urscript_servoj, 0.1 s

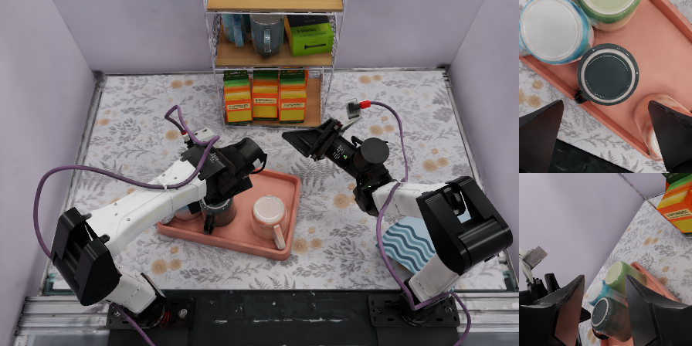R joints 25 93 36 67 -23 57, 352 -32 227, 64 75 15, 54 -30 -78, 42. L joints -47 85 74 -68 -33 -71, 238 147 162, 51 28 -82, 46 -89 -1, 90. Camera -185 26 975, 50 2 -86, 0 -100 -3
servoj([0.4408, 1.6303, 0.6249, 1.1750, -0.4087, 0.9898]) # right
rq_move(138) # right
servoj([-0.8200, 1.4750, 1.2831, -1.1940, -0.5832, -1.2332]) # left
rq_move(0) # left

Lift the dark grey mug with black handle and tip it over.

servoj([0.4375, 1.6273, 0.6253, 1.3117, -0.4346, 0.9977]) # right
rq_move(136) # right
